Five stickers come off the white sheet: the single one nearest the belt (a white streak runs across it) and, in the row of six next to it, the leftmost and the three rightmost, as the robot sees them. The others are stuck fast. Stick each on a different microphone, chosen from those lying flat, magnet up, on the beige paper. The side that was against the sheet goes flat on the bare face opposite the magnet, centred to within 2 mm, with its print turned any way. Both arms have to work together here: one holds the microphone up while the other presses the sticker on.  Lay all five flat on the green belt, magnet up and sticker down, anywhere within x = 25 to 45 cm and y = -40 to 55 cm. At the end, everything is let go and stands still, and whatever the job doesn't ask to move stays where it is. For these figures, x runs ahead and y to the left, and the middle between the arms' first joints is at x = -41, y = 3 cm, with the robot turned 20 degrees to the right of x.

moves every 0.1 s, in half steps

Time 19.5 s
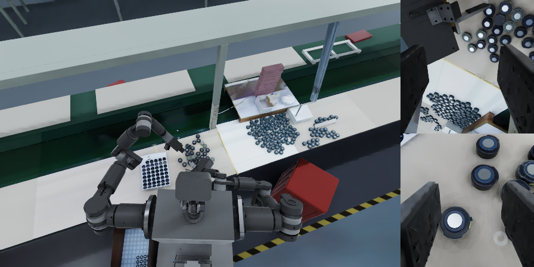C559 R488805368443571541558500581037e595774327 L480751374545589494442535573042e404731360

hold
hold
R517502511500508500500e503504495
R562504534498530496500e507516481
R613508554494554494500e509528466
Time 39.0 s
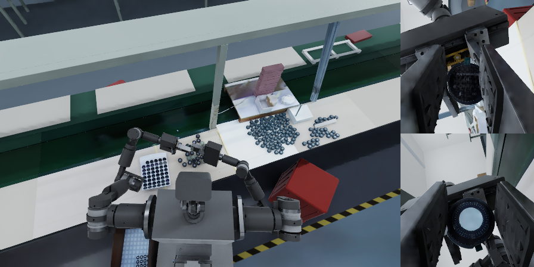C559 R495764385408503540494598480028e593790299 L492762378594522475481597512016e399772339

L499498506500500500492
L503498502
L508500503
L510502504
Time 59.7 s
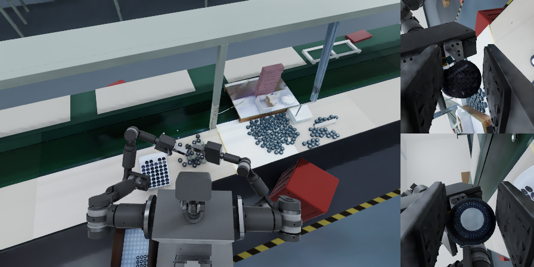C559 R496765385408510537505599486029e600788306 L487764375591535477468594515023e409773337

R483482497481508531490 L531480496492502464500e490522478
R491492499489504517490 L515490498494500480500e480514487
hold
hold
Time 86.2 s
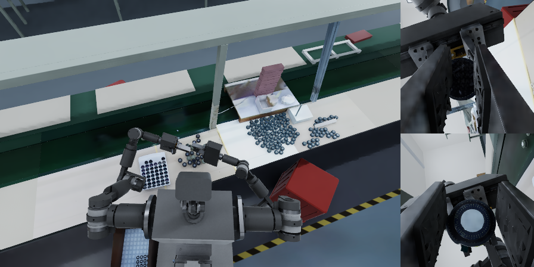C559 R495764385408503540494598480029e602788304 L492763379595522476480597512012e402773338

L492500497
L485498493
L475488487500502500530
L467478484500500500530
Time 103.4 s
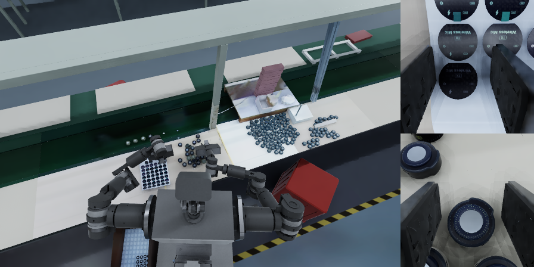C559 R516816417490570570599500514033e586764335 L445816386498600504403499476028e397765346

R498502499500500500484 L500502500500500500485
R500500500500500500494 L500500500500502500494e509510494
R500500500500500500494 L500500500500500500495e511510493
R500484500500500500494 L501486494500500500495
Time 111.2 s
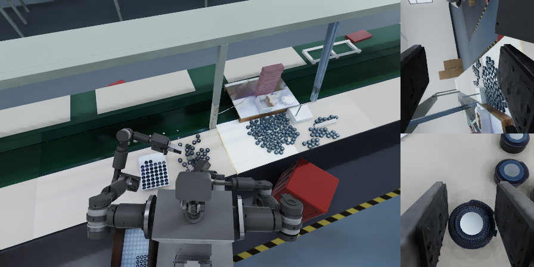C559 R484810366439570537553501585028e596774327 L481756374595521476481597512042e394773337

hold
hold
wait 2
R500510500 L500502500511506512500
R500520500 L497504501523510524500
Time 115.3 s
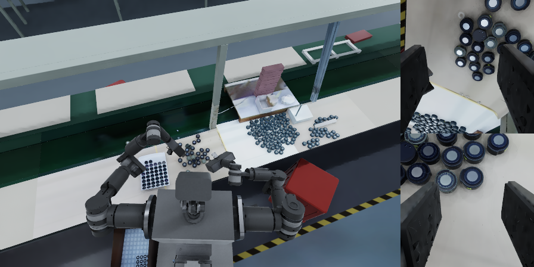C559 R525798380469582549584499555037e612760337 L480773377534594499438524575042e408746356

L506618490511504516500e523576467
L510616480511506516500e524576461
L512608472512508515500e526574455
L516594467511510512500e526570450
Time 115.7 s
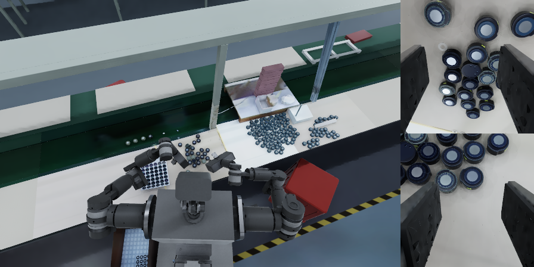C559 R525798380469582549584499555037e612760337 L481795373524597506439510579042e413760349

L518578464511508509500e525562449
L518562464511508505500e521554452
L516548467510508504500e515544457
L514532473506506501500e513530468
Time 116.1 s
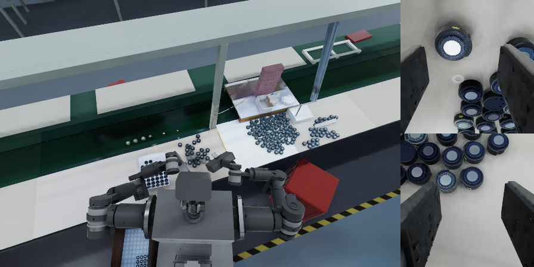C559 R525798380469582549584499555037e612760337 L485809366520597512444501583042e417772339

L510516485e507516481
L503506495e503504495
hold
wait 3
L503512502
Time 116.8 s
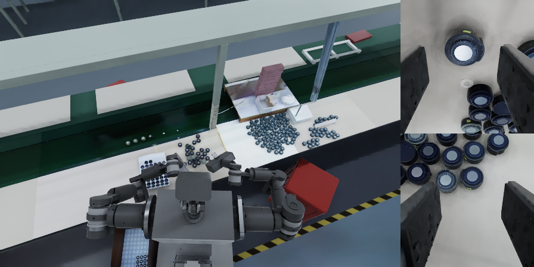C559 R525798380469582549584499555037e612760337 L487811364521597513446500584042e418774337

L507522504
L507526504
L505520503e488492511
L503516502e487490513
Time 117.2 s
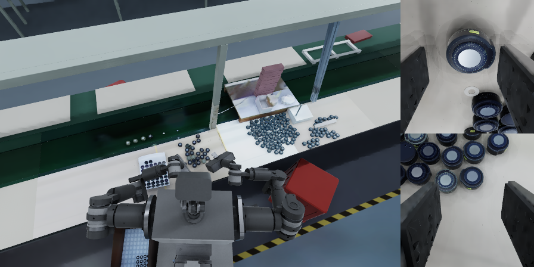C559 R525798380469582549584499555037e612760337 L488816364521597513446500584042e417774337

L502514504
L502512501
L502508501
L501504503
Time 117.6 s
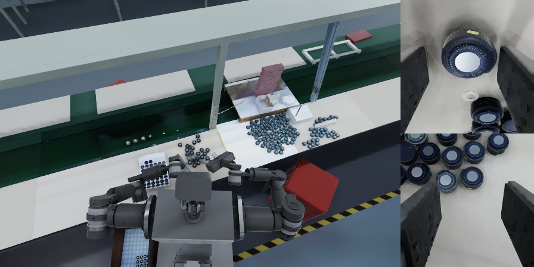C559 R525798380469582549584499555037e612760337 L489818365521597513446500584042e416774337

hold
L500502500502500501480
L500500500502500501480
L500500500500500500493
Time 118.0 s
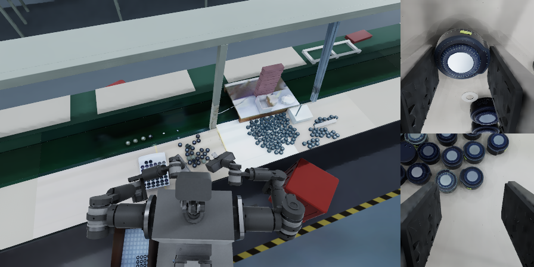C559 R525798380469582549584499555037e612760337 L489818365521597514446500584029e416774337

L500500500500500500493
L500486500500500500493
L500472500
L471448513500492500490
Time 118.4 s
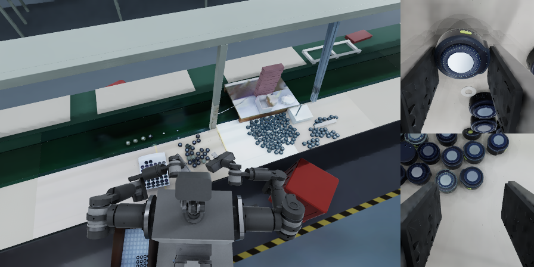C559 R525798380469582549584499555037e612760337 L488814365520597513445500584029e416773338

L446426523500482500490
L433426529502480501490
L425434533502480501490e466472528
L421438536500480500490e460472530
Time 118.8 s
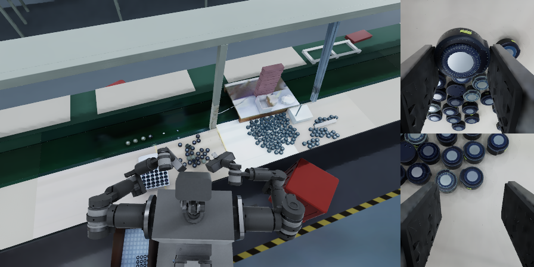C559 R525798380469582549584499555037e612760337 L475800371518597516434500575029e412769343

L418440536500482500490
L417442535500480500490
L417442535500480500490
L454468521500490500490
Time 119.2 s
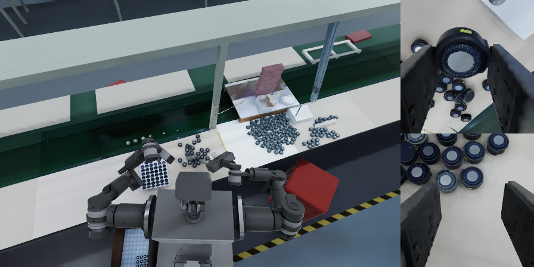C559 R525798380469582549584499555037e612760337 L456787379516597519423500564029e405763347

L491492506e486488508
Le491492506
hold
hold
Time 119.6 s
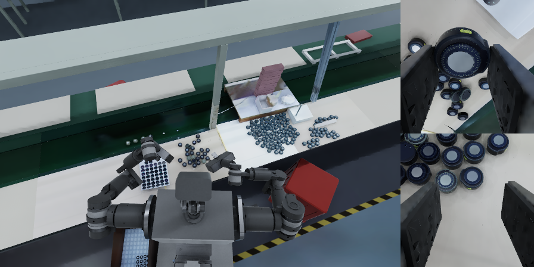C559 R525798380469582549584499555037e612760337 L456786379516597519423500564029e402762348

hold
L489510510499494502490e491500499
L459536540494482501490e460502496
L412566577488466500490e424502490
L357588604487450502490e398498482
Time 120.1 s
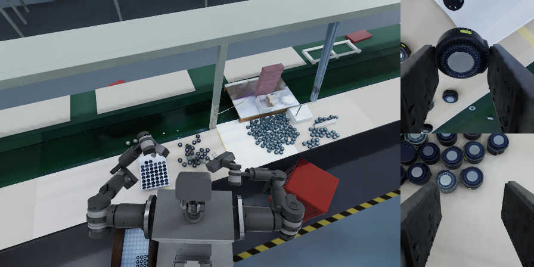C559 R525798380469582549584499555037e612760337 L442796392512598516412503548029e391762346

L305594616492440502490e383490472
L260586612499436502490e378480464
L233566595505436503490e384472459
L237542570508442505490e403468459
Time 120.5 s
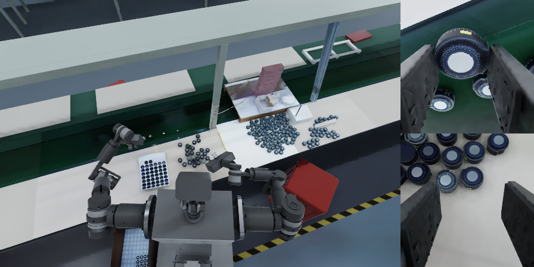C559 R525798380469582549584499555037e612760337 L390813414502598520400502503029e368758339

L283520542511456505490e428472464
L364506519508474505490e457482475
L447502505503490502490e485492490
L493500500
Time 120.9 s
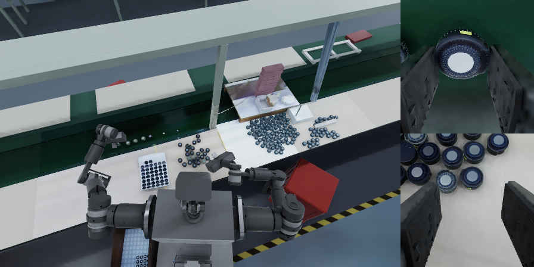C559 R525798380469582549584499555037e612760337 L365815418496597524401499486029e359754335

hold
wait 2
L499512502
L502524501
L500516500
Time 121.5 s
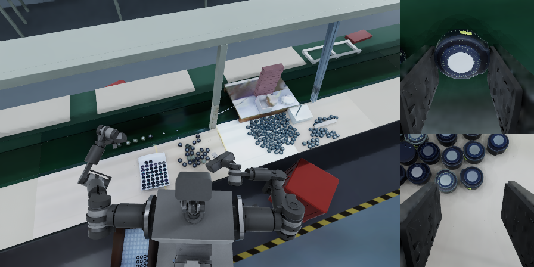C559 R525798380469582549584499555037e612760337 L365817418496597524401500486029e359755334

L500510500e487486499
L500514500e484484499
L498512499
L500506500
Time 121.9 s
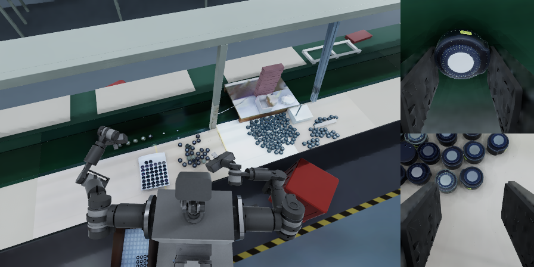C559 R526798380469582549584499555037e612760337 L366820419497597524401500487029e357754334

L500502500500500500514
L500502500500500500514e490484501
L498500499e487482502
hold
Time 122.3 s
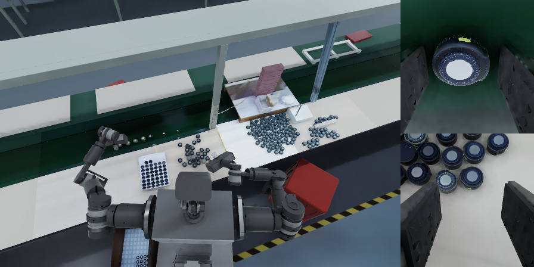C559 R526798380469582549584499555037e612760337 L366821418497597524401500486042e356752334

L500482500
L500464500
L502450489
L503442480e469462493
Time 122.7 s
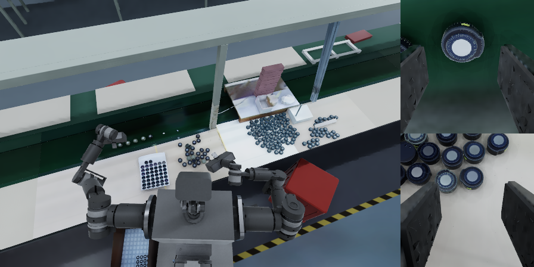C559 R526798380469582549584499555037e612760337 L366812417497597524401500486042e354750334

L505448465e462464481
L505456454
L503474462
L503486473
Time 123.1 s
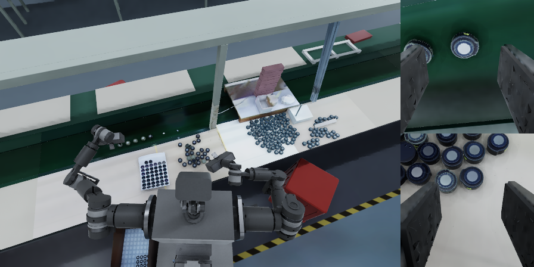C559 R526798380469582549584499555037e612760337 L367803410497597525401500487042e348745330

L502496485
L500502496
L502502497
L502502497
L500502496
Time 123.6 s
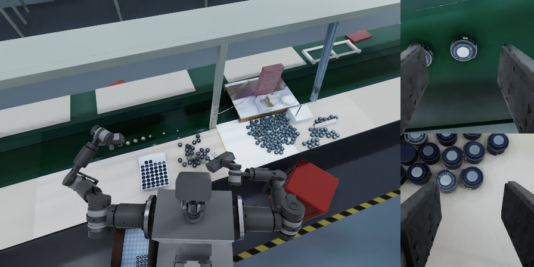C559 R526798380469582549584499555037e612760337 L367803409496597525401500487042e348745329

L502502497
hold
hold
hold
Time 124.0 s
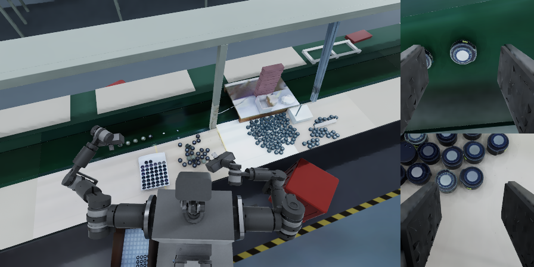C559 R526798380469582549584499555037e612760337 L367803408496597524401500486042e347745329

hold
hold
hold
hold
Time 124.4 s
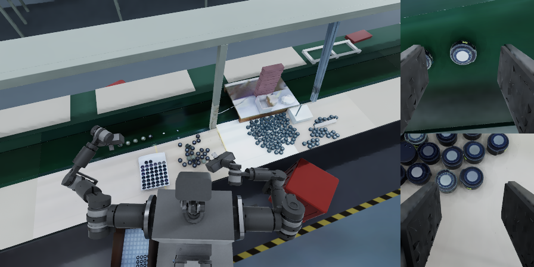C559 R526798380469582549584499555037e612760337 L367803408496597524401500486042e347745329

hold
hold
hold
hold
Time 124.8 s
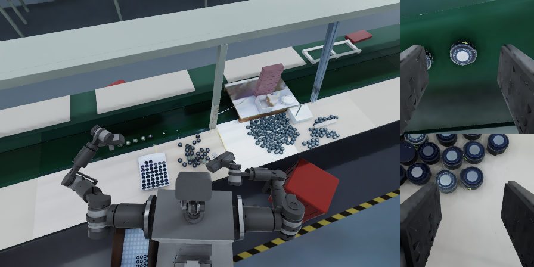C559 R526798380469582549584499555037e612760337 L367803408496597524401500486042e347745329

hold
hold
hold
hold
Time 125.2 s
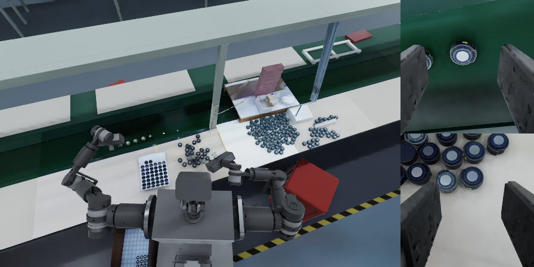C559 R526798380469582549584499555037e612760337 L367803408496597524401500486042e347745329

done
